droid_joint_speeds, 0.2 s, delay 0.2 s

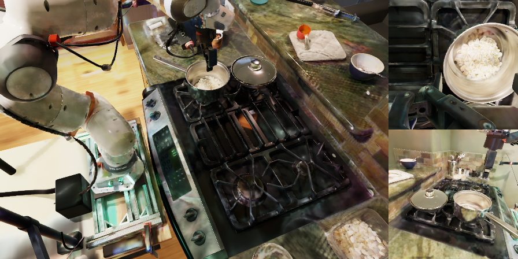R joints 23 -32 -4 -137 -1 110 18, 380 136 255, 3 3 -100, -4 100 3, 90. Camera 122 -515 840, 18 54 -82, 95 -32 0

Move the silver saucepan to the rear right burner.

[0.83, 0.47, -0.29, 0.27, -0.36, 0.02, 0.43, 0.00]
